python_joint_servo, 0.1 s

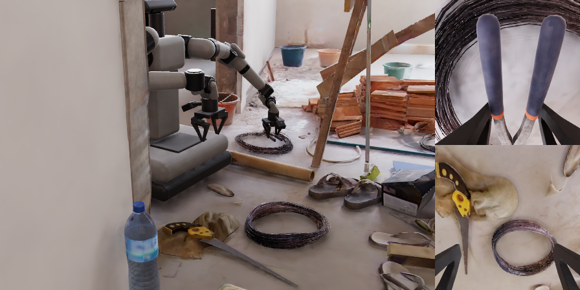R joints -34 66 -31 -125 -20 -53 -91, 356 -175 332, -1 1 -100, 0 100 1, 89. L joints 3 84 -27 -69 20 10 -44, 200 630 68, -3 3 -100, -61 -79 0, 45. Camera 1239 -1474 866, -52 79 -34, 84 55 0
right.servo_j([-0.599, 1.155, -0.547, -2.179, -0.357, -0.917, -1.587])
right.gripper.move(0.089)
left.servo_j([0.057, 1.463, -0.466, -1.210, 0.341, 0.174, -0.761])
left.gripper.move(0.045)

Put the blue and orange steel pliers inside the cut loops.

right.servo_j([-0.605, 1.151, -0.550, -2.181, -0.351, -0.911, -1.593])
left.servo_j([0.131, 1.493, -0.423, -1.142, 0.417, 0.210, -0.718])
left.gripper.move(0.000)
